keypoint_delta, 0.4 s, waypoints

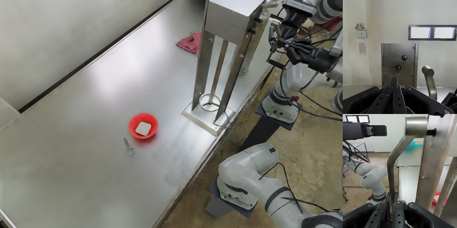R 424 629 702, -59 35 -72, -77 0 64, 10. L 383 517 606, -79 0 61, 61 0 79, 0. Camera 1198, -1 85 52, 100 1 0

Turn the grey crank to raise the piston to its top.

R485518453490485502505485490 L500500500500500501500500501
